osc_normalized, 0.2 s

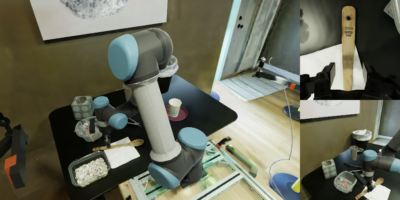R 375 266 51, 0 0 -100, 96 -26 0, 42. Camera -355 387 852, 72 -39 -58, -47 -88 1

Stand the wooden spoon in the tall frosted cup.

[-0.002, -0.002, -0.070, 0.000, -0.001, -0.007, 0.02]
